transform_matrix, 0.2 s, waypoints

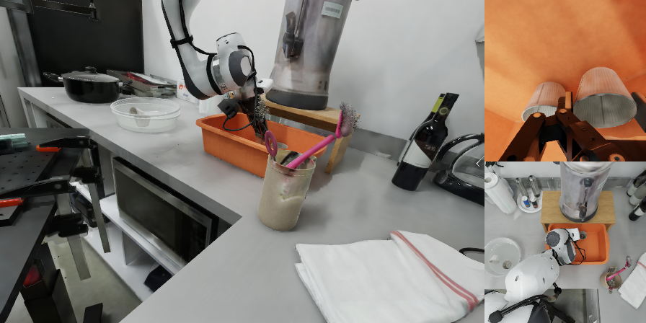R 731 123 56, 48 -7 -87, 13 99 -1, 61. Camera 318 -512 299, 43 80 -42, 90 -41 14
matrix: -0.868 0.126 0.480 0.731 0.103 0.992 -0.073 0.123 -0.485 -0.014 -0.874 0.056; gripper: 0.061

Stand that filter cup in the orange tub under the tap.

matrix: -0.870 0.103 0.481 0.734 0.080 0.994 -0.068 0.124 -0.486 -0.021 -0.874 0.043; gripper: 0.021
